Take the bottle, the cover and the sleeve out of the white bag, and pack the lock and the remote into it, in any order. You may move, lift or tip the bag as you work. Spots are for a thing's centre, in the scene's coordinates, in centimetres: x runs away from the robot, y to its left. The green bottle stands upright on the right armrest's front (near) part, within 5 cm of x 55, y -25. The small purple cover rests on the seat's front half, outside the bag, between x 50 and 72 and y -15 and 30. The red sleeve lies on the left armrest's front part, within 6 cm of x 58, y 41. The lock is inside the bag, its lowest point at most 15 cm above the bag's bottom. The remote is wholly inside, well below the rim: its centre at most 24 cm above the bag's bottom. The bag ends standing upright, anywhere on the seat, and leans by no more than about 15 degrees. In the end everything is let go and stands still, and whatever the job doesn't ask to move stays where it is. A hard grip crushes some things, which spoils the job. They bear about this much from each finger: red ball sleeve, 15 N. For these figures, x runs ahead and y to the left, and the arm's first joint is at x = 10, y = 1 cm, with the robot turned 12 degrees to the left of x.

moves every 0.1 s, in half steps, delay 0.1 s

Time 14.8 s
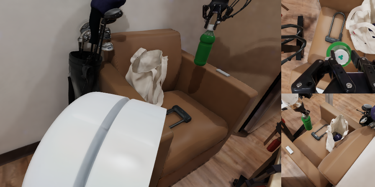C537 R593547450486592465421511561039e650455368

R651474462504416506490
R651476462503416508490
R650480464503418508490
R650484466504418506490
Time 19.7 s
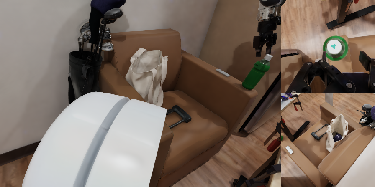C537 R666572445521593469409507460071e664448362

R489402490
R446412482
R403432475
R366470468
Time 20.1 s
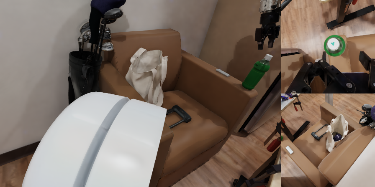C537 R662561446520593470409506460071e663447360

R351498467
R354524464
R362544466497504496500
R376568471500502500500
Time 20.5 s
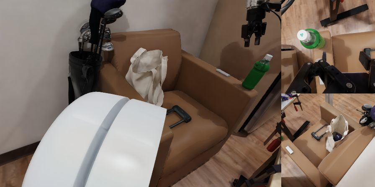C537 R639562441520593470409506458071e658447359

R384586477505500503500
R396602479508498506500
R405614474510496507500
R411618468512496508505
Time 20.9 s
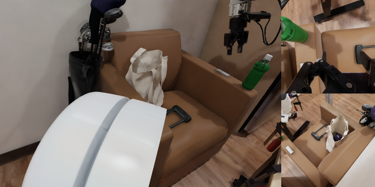C537 R621576439518595473411504455071e653451364

R413620465512496508505
R413618465512496508505
R414616466510496507500
R416616466511494505500
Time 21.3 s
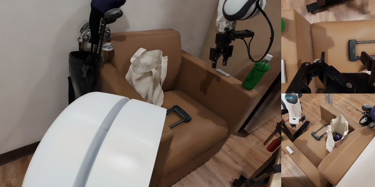C537 R607594435513597479412501452076e648457369

R417618469511494505500
R418622472512494506500
R421624475514492507500
R426628483512494504500
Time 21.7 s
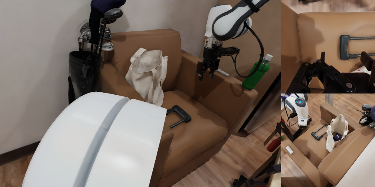C537 R594612431508598484414498448076e641466375

R430632487507496499500
R436636499
R441642510504500496500
R452628516504500496500
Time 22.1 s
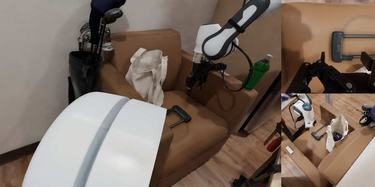C537 R584631428506599486415497447076e633479381

R461614519505500494500
R475574519505500494500
R486540518505500494500
R495514515507500495500
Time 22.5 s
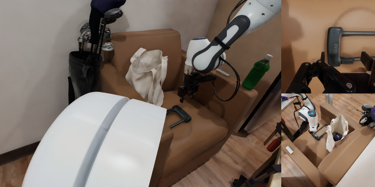C537 R579645429506599485415497447076e628491384

R501500512505500494500
R504496506505500494500
R506498501505500494500
R506500496503500495500
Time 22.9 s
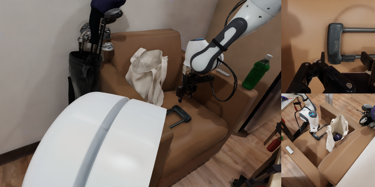C537 R578646431506599487415498447076e627493385

R504498496
R504498496
R505498498
R505496498
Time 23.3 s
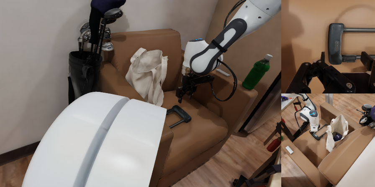C537 R578646431508599488415500447076e626493384

R504496497
R502496496
R502496496
R502496496
R502496496
R502496496
R502496496
R502496496
R501496498
hold
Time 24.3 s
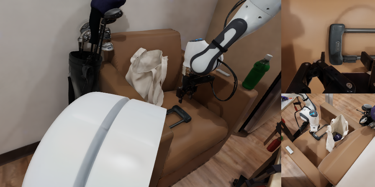C537 R579646430508599488415501447076e626492384

hold
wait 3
R498522499
R498542499
R498572499
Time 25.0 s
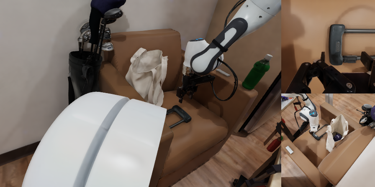C537 R579646430509599488415501447076e626493384

R496598503501502503500
R491600509
R487604516504502504500
R487600521505502503500
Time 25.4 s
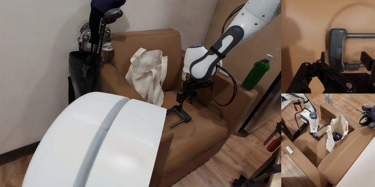C537 R581656427509599485415500448076e626500385

R486592524505502503500
R486570524507500504500
R486562524507500504500
R486556522507500504500
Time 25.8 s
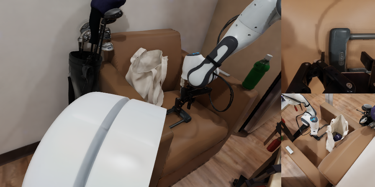C537 R580664428508599485414499449076e625508387

R487554521506498501500
R488552519506498501500
R489548517506498501500
R489546517506498501500
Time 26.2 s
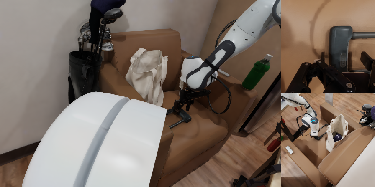C537 R580668428508599485414499449076e625512387

R490544515506498501500
R490544515506498501500
R490542515506496501500
R490538515506496501500
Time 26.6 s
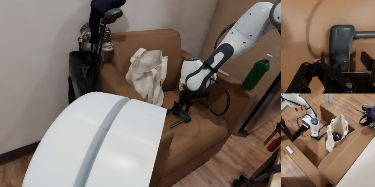C537 R580671428507599485414499449076e625514387

R491532513506496501500
R491528513506496501460
R491524513506496501460
R493524514506496501460
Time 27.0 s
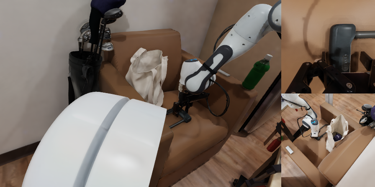C537 R580672429507599485414499449063e624516387

R494524512506496501460
R489524508505496503460
R489524508505496503460
R489524508505496503460
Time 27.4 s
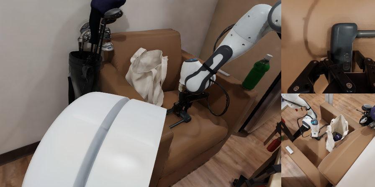C537 R580672429508599486414499449054e624516387

R489524508505496503490
R489524508505496503490
R489524508505496503490
R489524508505496503490
R489524508505496503490
R489524508505496503490
R489524508505496503490
R489524508505496503490
R489524508505496503490
R489524508505496503490
R489524508505496503490
R489524508505496503490
R491498509505496503490
R492472507505496503490
R503464517505480503490
R514456525505464503490
R532458534504446500490
R547460540503436499490
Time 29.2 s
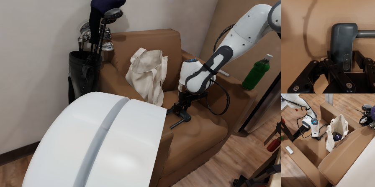C537 R580672431509599489421500439054e625516387

R557464542501430498490
R563468543500426500490
R565470544500426500490
R563470543500424500490
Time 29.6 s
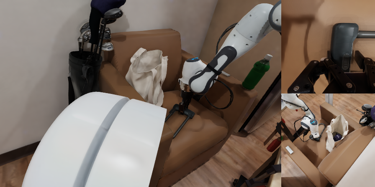C537 R587671437512599494447501415054e628515389

R563472543500424500490
R561474542500426500490
R560474541500426500490
R555474541500426500490
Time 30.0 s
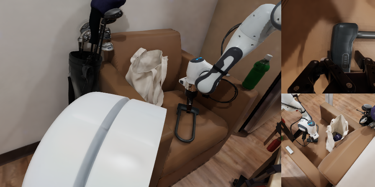C537 R596672443515599499482502402053e632515392

R551474541499424502490
R550476543499424502490
R548478542501426503490
R544480542501426503490
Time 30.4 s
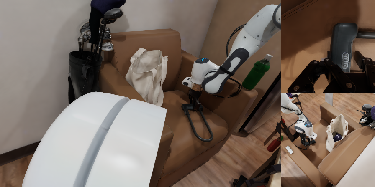C537 R604672449515599505519502402053e637515394

R534486535501438503490
R526490529501448503490
R514500521499466502490
R508510515499480502490
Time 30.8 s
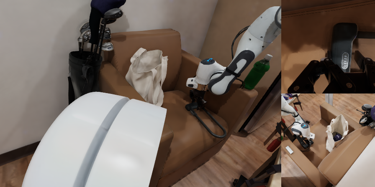C537 R609673453512599509545502411053e641517396

R505518512499490502490
R504528509499494502490
R503522508
R503518508
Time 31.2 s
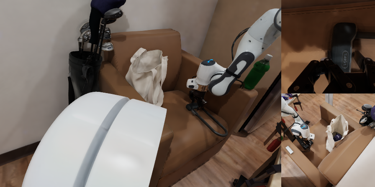C537 R609675454512599509547502412053e642518396

R503518508
R503518508
R503518508499496502527
R503518508499496502527
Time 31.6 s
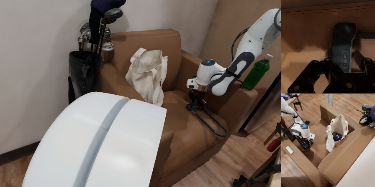C537 R609675454512599509547502412053e642519396

R503518508499496502527
R504516506499496502520
R503510504499498502510
hold
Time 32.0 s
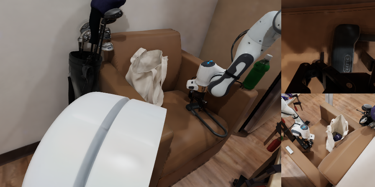C537 R610677454512599509549502413080e642520396

R494496499
R495496497
R496496496
R497496496
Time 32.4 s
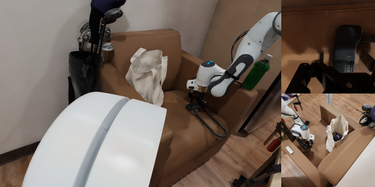C537 R610677455511599509549502413080e643521396

R499496497
R502496496
R502498496
R504498497
R502498496
R502498496
R502498496
R502498496
R502498496
R502498496
R502498496
R502498496
R501498498
hold
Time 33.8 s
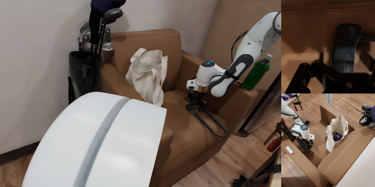C537 R610677454511599509549502413080e643521396

hold
R500478500
R499458497
R496424494
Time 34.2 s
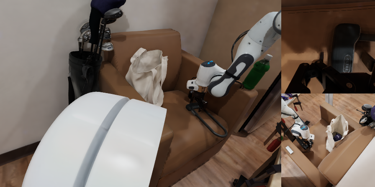C537 R610676454511599508549502413080e643518396

R494396490
R485374477502518510500
R478362464501534521500
R472360450501546530500
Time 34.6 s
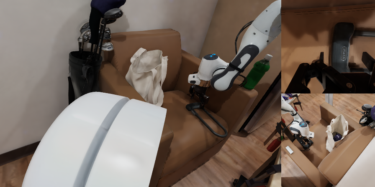C537 R607662453508599510545505411080e644506395

R470362440500554536500
R458368436499560538500
R448372435498562539500
R431384441499562538500
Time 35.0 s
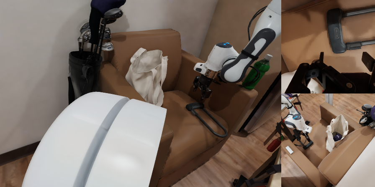C537 R600644446491599511519512403080e648490392

R422394447497564537500
R406406455498564535500
R396414463498564535500
R385422466499564533500
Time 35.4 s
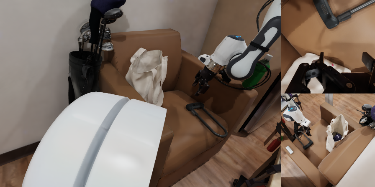C537 R586629438474596514486511402080e646479387

R379426470500562531500
R379430474502562532500
R380430480502562532500
R399438487502556528495
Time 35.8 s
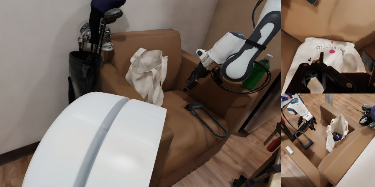C537 R567620431463590523456505410080e635475380

R416446493503548521495
R452464507503532513500
R477476515502520505500
R496486521503512504500
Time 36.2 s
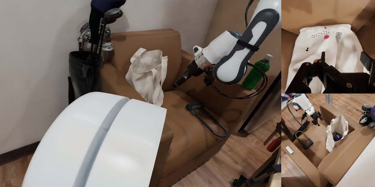C537 R556614427459587529442500419075e627473373

R503490524502510501500
R503494521502508501500
R498494517502506501500
R495494513
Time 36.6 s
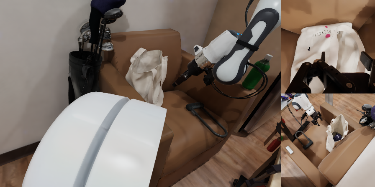C537 R557614429460586530440500420075e626473372

R493494510
R492496507
R494500504
R495502502
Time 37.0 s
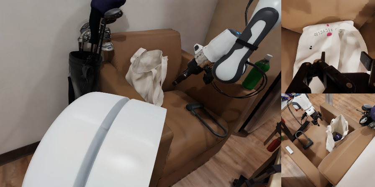C537 R557612430459586531439500421075e626473372

R499504502
R500504500
R502504501
R500504500
R500504500
R500504500
R500504500
R500504500
R500504500
R500504500
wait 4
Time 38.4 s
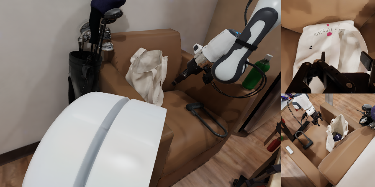C537 R557613430460586531439500421075e625473372

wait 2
R490514506
R480530512501500503500
R467552521
R454570528502498505500
R455566527502498505500
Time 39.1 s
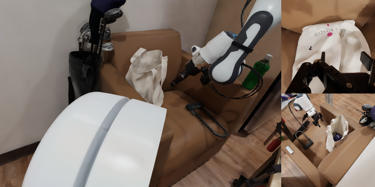C537 R554618432460586531439500421075e624478374

R450572528503496508500
R446572531504496509500
R452560529504496509500
R454558528505496507500
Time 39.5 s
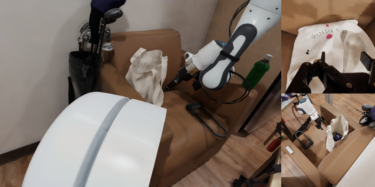C537 R549628436458585531438498421075e620489378

R458552526504494506500
R461544523504494504500
R465538520504494504500
R471534517503496504500
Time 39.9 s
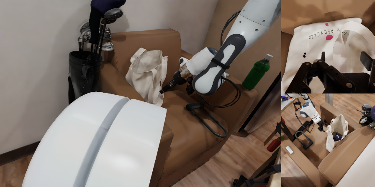C537 R544635439457584532439498421075e619498380

R476528512
R479524510
R483518507
R484516505
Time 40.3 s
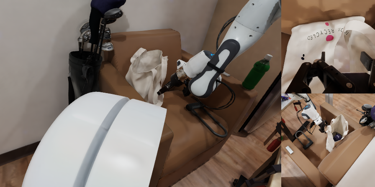C537 R542639441456584532438498421075e618503381

R485516503
R485518503502494501500
R486516502503494499500
R488512501503494499500
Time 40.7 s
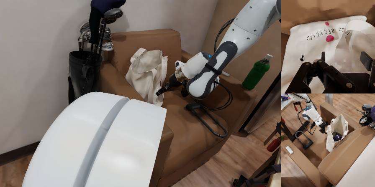C537 R541641442456584532438497421075e618505381

R489508499503494499500
R492504498503494499460
R495502497503494499460
R496502498503494499460
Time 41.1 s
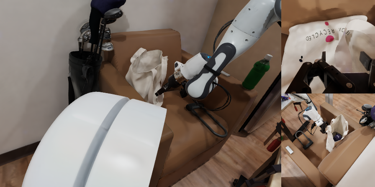C537 R540641442456584532438498421062e617506381

R497502496503494499460
R497502496500496500460
R496502498500498500460
R498500499500498500466
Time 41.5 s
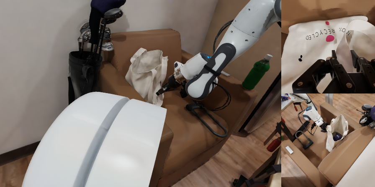C537 R540641442455584532440498420034e617507381

R498500499500498500466
R498500499500498500466
hold
hold
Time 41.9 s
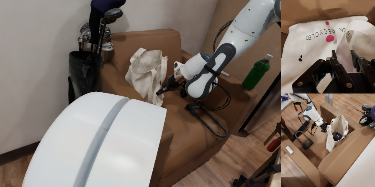C537 R540641442455584532440499420034e617507381

hold
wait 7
R505474494
R512448490
R519424485
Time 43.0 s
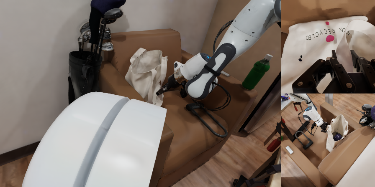C537 R539641442455584532441498420034e618505381

R527402482
R539392481496514498490
R546388481495526497490
R554394478491544495490
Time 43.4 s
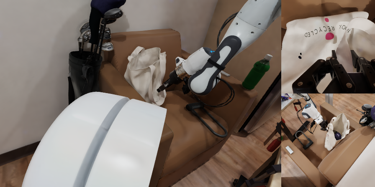C537 R541631440455584532439497421034e618497378

R558400473488558492490
R557402471488566492490
R556398470490568493490
R557398473489570495490
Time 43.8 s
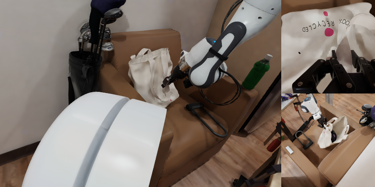C537 R546622437468588536421497439034e612484366

R561398477489572495490
R561398482490572497490
R558396482492572498490
R554396482491572500490
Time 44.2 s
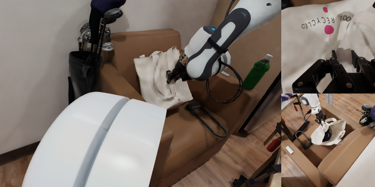C537 R553613433485592537406499466034e606476347

R549398482493572501490
R545398482493572501490
R540400482493572501490
R531402482485568512490
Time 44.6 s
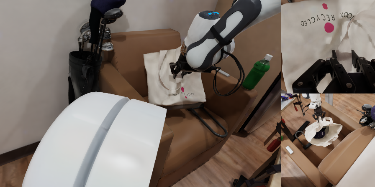C537 R560603429502594534400504497034e604471332

R522404482479562523490
R517406484474558534490
R514404485469558538490
R510402480466556541490
